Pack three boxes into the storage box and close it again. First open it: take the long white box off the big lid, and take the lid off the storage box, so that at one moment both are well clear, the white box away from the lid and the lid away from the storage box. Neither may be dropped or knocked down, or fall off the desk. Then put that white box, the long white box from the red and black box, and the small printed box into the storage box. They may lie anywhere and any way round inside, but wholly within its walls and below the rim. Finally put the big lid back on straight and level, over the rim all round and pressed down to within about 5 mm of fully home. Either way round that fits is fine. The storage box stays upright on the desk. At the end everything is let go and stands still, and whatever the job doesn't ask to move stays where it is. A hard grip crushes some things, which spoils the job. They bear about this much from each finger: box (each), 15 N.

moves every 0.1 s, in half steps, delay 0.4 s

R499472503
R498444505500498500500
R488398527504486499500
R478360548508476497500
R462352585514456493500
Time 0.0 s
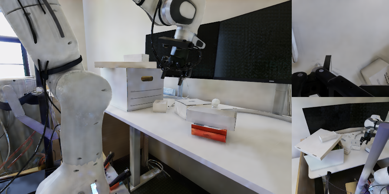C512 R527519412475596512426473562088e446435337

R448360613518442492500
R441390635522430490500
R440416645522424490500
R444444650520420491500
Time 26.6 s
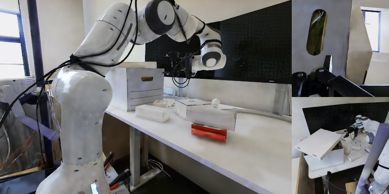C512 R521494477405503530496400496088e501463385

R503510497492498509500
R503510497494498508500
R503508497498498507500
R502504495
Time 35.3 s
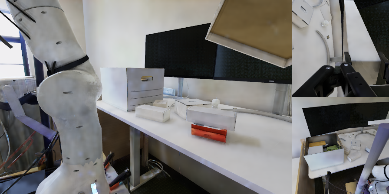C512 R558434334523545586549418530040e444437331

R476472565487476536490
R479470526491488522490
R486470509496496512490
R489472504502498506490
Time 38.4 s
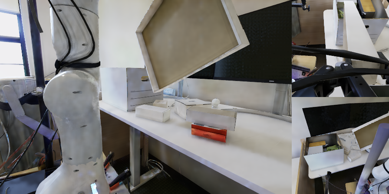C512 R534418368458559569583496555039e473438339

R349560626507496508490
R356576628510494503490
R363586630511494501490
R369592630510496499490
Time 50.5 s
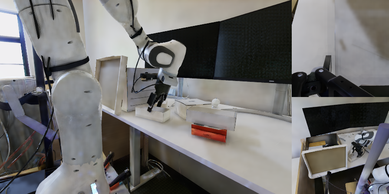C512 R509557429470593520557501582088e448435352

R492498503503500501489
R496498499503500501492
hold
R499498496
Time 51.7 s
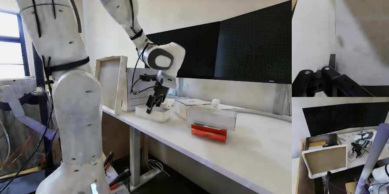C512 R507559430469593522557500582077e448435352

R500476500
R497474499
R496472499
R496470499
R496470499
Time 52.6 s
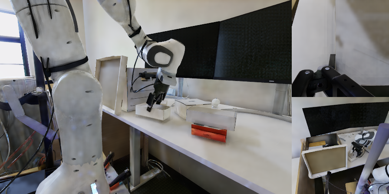C512 R508555430471593523557498582077e445435350

R498490501
R498490501
R501490502
R503492503
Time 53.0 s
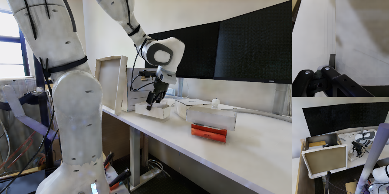C512 R508554430471593523557498582077e444435350

R504496501
hold
hold
R502504499
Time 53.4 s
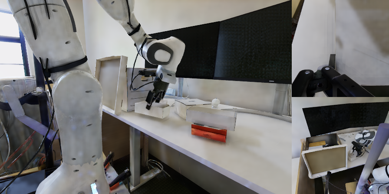C512 R507552430469592522557499582077e444435350

hold
hold
hold
hold
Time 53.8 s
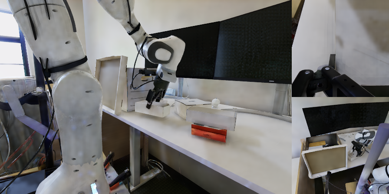C512 R507552430469593522557500582077e444435350

hold
hold
hold
hold
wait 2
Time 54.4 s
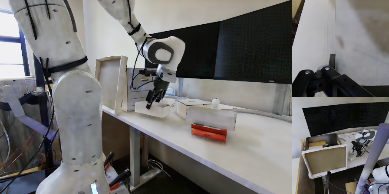C512 R507552430469593521557500582077e445435350

hold
R501468502
R501436504
R500382513502504499500
R500340517502510499500
R498314526504514499500
R498306532504518499500
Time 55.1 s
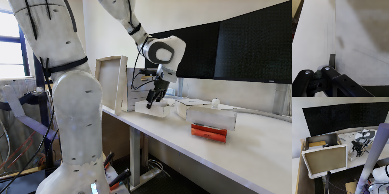C512 R508550430468592521556500583077e444435349

R497308539506522500500
R498314543505524502500
R495318546505526502500
R493318549504526505500
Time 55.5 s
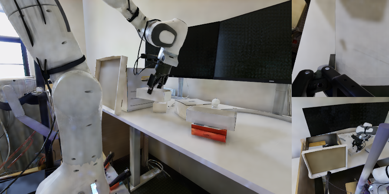C512 R509530434469592524560500580077e440436347

R475346581504522505500
R458370612502518506500
R441416649500512506500
R430448678498506507500
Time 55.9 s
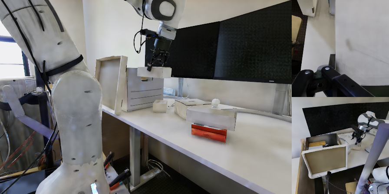C512 R509499441473592530570498571077e435437345

R429476694499502509500
R438490701500502506500
R444500701
R445504703
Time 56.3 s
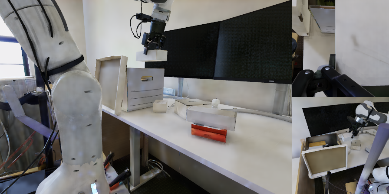C512 R504483454477592532576497565077e438436347

R443508704502500506500
R439514705502500506500
R437524706502500506500
R434532709503502508500
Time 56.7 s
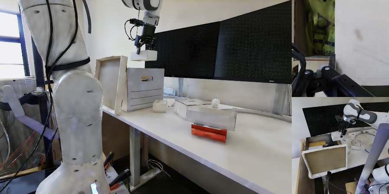C512 R492482483477593529577498564077e452436359

R433550705503502509500
R432566703503500509500
R438594682503500509500
R442616664503500509500
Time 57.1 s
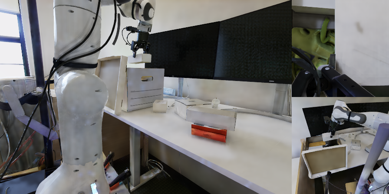C512 R486485505480594528577498564077e466441373

R454618617503500508500
R465604582504500505500
R475574549506500504500
R478546529507500502500
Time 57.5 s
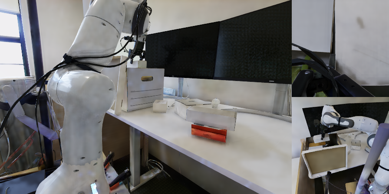C512 R478498532479594527577500563077e476456395

R478520516506500500500
R476508510
R478506510
R478506510
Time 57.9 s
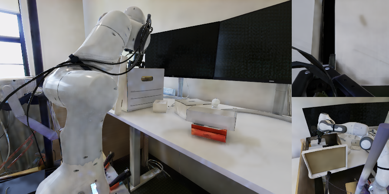C512 R476514541476593527578502563077e477465404

R478506510
R479504507
R483502500
R490498495
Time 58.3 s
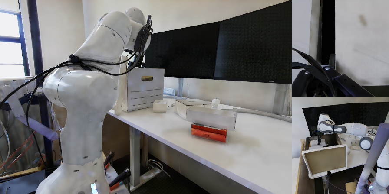C512 R476514541476593527578502563077e477465405

R493498492
R497498492
R498498494
hold
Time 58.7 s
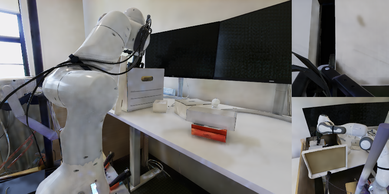C512 R474515543477593530578499563077e477465405

hold
hold
hold
hold
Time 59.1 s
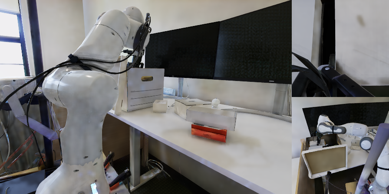C512 R473515542477593529578500563077e476464404

R500498500500498500511
R499498498500498500511
R506466492500498500508
R513436483
R522390459501488497500
R529356437502478495500
